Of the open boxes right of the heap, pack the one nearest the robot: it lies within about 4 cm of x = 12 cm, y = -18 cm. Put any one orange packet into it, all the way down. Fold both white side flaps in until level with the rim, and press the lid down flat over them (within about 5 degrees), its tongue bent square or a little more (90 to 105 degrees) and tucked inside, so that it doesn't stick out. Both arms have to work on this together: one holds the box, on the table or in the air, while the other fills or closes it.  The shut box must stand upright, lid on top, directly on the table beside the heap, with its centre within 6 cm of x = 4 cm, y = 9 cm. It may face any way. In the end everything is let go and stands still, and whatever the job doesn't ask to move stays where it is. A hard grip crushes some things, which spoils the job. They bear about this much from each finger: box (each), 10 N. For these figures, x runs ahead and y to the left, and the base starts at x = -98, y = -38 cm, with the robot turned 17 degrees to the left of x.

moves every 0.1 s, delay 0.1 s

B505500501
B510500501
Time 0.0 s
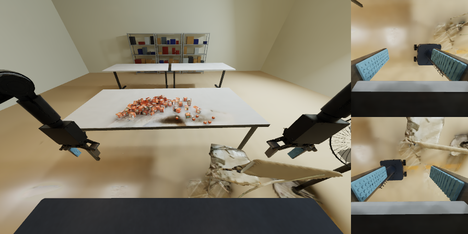C539 R609600304498600500600502496086 L395614313501600500600499498086 E500539

B515500501
B518500501
B519500500
B519500500
B519500501
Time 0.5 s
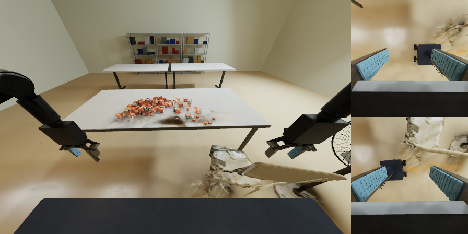C539 R610598306498600500600502496086 L396612316501600500600499498086 E500539

B519500500
B519500500
B519500501
B519500501
B519500500
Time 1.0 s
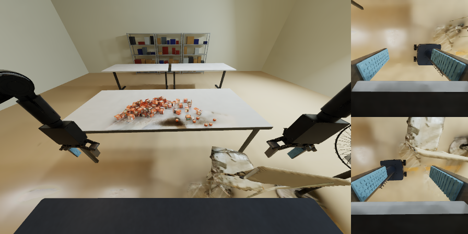C539 R605600307498600500600502496086 L391613317501600500600499498086 E500539

B519500500
B519500501
B519500501
B519500501
B519500501
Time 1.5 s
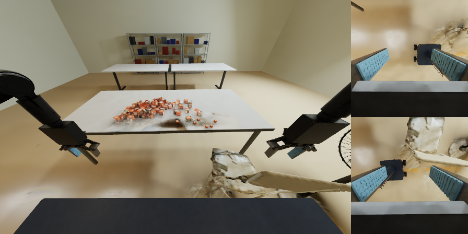C539 R607601302498600500600502496086 L392614312501600500600499498086 E500539

B519500500
B519500500
B519500501
B519500501
B519500500
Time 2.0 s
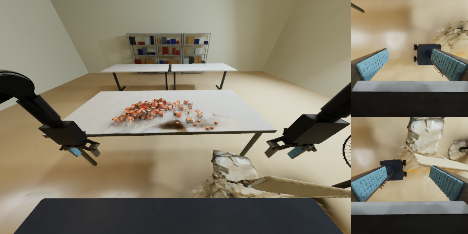C539 R602600304498600500600502497086 L388613313501600500600499498086 E500539

B519500500
B519500501
B519500501
B519500501
B519500500
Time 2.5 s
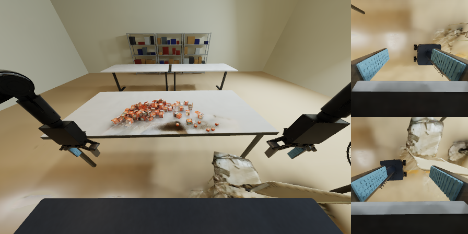C539 R609601306498600500600502497086 L395614315501600500600499498086 E500539

B519500500
B519500500
B519500501
B519500501
B519500501
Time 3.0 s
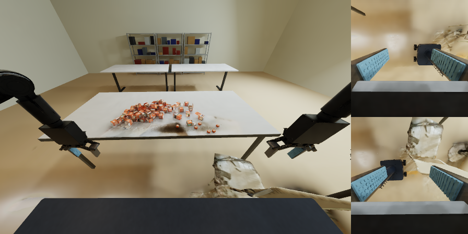C539 R608602305498600500600502496086 L393616316501600500600499498086 E500539

B519500500
B519500500
B519500501
B519500501
B519500500
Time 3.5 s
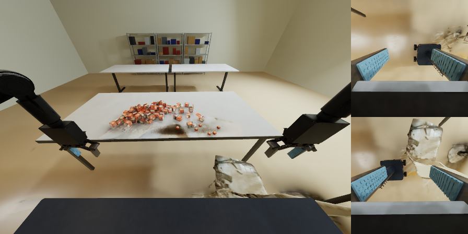C539 R607601307498600500600502496086 L393615316501600500600499498086 E500539

B519500500
B519501501
B519501501
B519501501
B519501500
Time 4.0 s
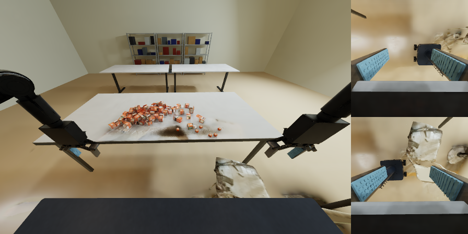C539 R608601303498600500600502496086 L393614314501600500600499498086 E500539

B519500500
B519500501
B519500501
B519500500
B518500500
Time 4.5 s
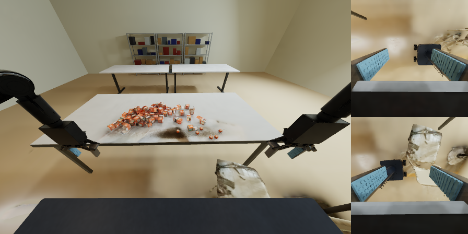C539 R607600306498600500600502496086 L393614315501600500600499498086 E500539

B518501501
B518501501
B519501500
B519501500
B519500501
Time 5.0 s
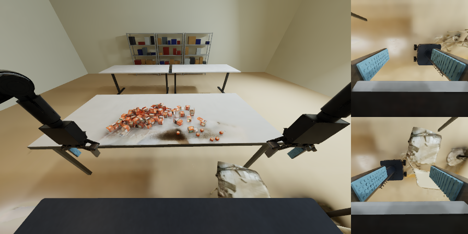C539 R608601307498600500600502496086 L394615316501600500600499498086 E500539

B519500501
B519500500
B519500501
B519500501
B519501500
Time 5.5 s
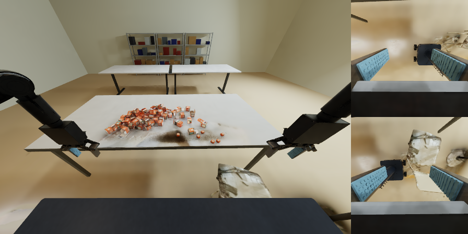C538 R609600306498600500600502496086 L395614315501600500600499498086 E500539

B519501500
B519501501
B519501501
B519500501
B519500500
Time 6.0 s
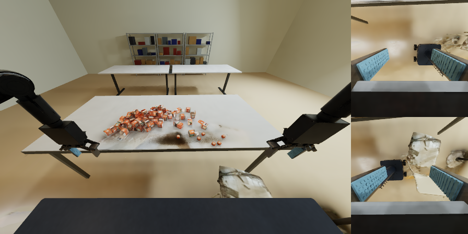C538 R609599305498600500600502496086 L395612315501600500600499498086 E500539

B519500500
B519500501
B519501501
B519501500
B519501500
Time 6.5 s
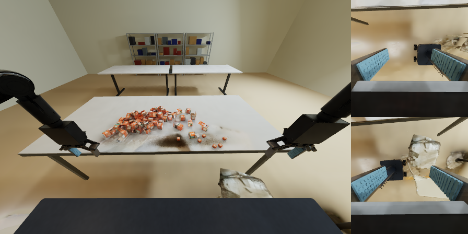C540 R608603306498600500600502496086 L394617315501600500600499498086 E500539

B519501501
B519500501
B519500501
B519500501
B519501500
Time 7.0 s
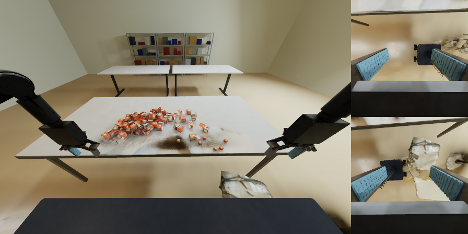C539 R609600305498600500600502496086 L395614315501600500600499498086 E500539

B519501500
B519501500
B519501501
B519500501
B519500500
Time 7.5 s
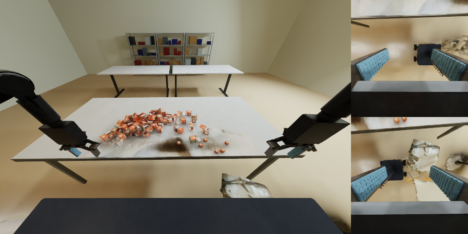C540 R606601306498600500600502497086 L392615315501600500600499498086 E500539

B519500500
B519501501
B519501501
B519501501
B519501500
